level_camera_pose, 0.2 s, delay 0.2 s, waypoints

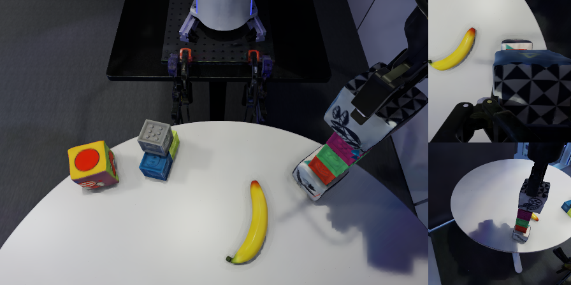R 222 312 216, -2 100 1, 83 1 56, 69. Camera 615, 0 89 45, 100 0 0
R556578304498600501583501556069

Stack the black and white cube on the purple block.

R559580302500600500582500557029
